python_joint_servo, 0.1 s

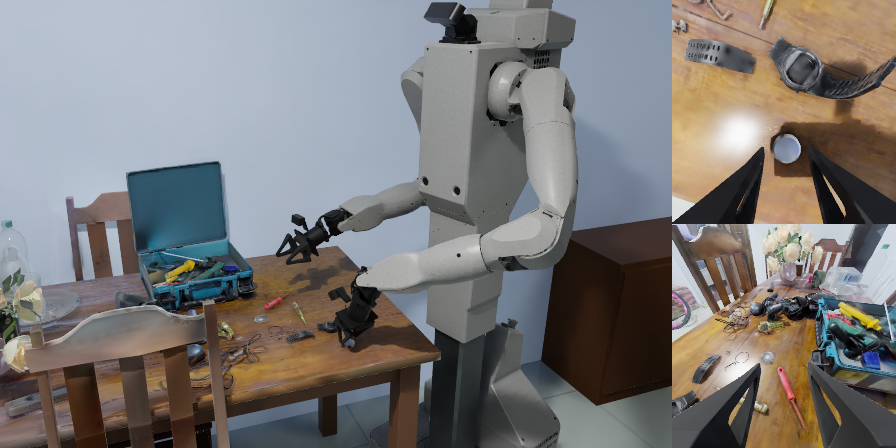R joints 30 -7 -10 111 -8 -13 5, 451 -337 159, 94 -4 -35, -3 -100 4, 56. L joints 44 33 -89 -86 20 38 29, 452 -20 27, 1 -38 -93, -100 -4 0, 50. Torso joints -92. Base. Head -23 60. Camera 1382 1110 894, -58 -74 -34, -79 62 0
right.servo_j([0.518, -0.131, -0.175, 1.940, -0.134, -0.226, 0.084])
right.gripper.move(0.056)
left.servo_j([0.777, 0.570, -1.556, -1.507, 0.356, 0.655, 0.514])
left.gripper.move(0.050)
torso.move(-0.092)
base.move(0.000, 0.000, 0.000)
head.move(-0.410, 1.045)

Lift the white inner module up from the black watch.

right.gripper.move(0.055)
left.servo_j([0.773, 0.566, -1.556, -1.493, 0.354, 0.646, 0.512])
left.gripper.move(0.052)
head.move(-0.409, 1.044)
